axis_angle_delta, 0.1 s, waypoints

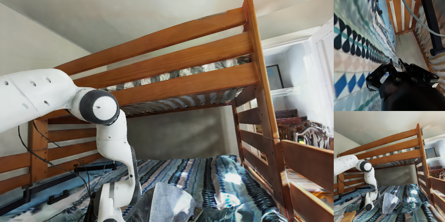R 584 -221 117, 97 17 -18, 23 -29 93, 29. Camera -276 -405 513, 97 -22 11, -21 -97 -10

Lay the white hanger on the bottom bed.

position: -0.2 0.0 -0.8; rotation: -0.13 0.99 0.00 3.3; gripper: 6.0
